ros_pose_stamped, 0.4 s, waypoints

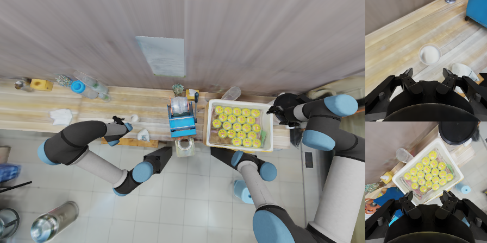R 330 -399 617, 3 0 -100, -68 -74 -2, 85. L 380 708 144, 36 -30 -88, -64 -77 0, 85. Camera 215 137 1280, 15 1 -99, 0 -100 -1
right_pose: {position: {x: 0.3303, y: -0.3992, z: 0.6175}, orientation: {x: -0.932, y: 0.363, z: -0.012, w: 0.004}}
right_gripper: {position: 0.0849}
left_pose: {position: {x: 0.3804, y: 0.7077, z: 0.1442}, orientation: {x: 0.913, y: -0.330, z: 0.227, w: 0.081}}
left_gripper: {position: 0.0849}

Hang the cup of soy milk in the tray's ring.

right_pose: {position: {x: 0.3302, y: -0.3992, z: 0.6173}, orientation: {x: -0.932, y: 0.363, z: -0.012, w: 0.004}}
left_pose: {position: {x: 0.3753, y: 0.7063, z: 0.1407}, orientation: {x: 0.913, y: -0.330, z: 0.226, w: 0.084}}
